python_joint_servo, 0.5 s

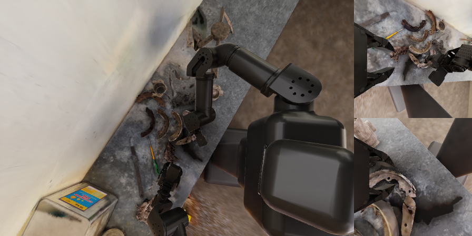R joints -73 -38 125 -119 -4 54 51, 224 -183 32, -21 -15 -97, 83 49 -25, 58. L joints -67 54 -90 -118 20 34 -51, 336 76 175, -15 -45 -88, -95 31 0, 51. Camera 330 -41 1087, 2 -16 -99, -99 -12 0
right.servo_j([-1.276, -0.665, 2.180, -2.072, -0.075, 0.950, 0.894])
right.gripper.move(0.058)
left.servo_j([-1.172, 0.939, -1.578, -2.065, 0.347, 0.591, -0.884])
left.gripper.move(0.051)

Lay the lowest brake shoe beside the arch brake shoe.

right.servo_j([-1.432, -0.757, 2.184, -2.255, -0.088, 0.997, 0.988])
right.gripper.move(0.059)
left.gripper.move(0.052)
